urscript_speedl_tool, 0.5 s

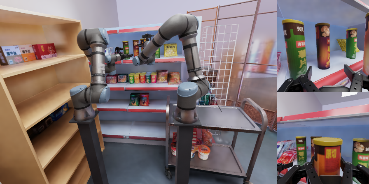R 50 75 1475, -17 0 99, 99 0 17, 68. L -108 173 1544, 64 0 77, 77 0 -64, 87. Camera 237, -3 37 93, 100 7 0

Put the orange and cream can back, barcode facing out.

speedl(in_tool([0.000, 0.039, 0.242, -0.31, 0.00, 0.00]), a=5) # right
rq_move(129) # right
speedl(in_tool([-0.004, -0.074, 0.016, 0.62, 0.01, 0.00]), a=5) # left
rq_move(1) # left
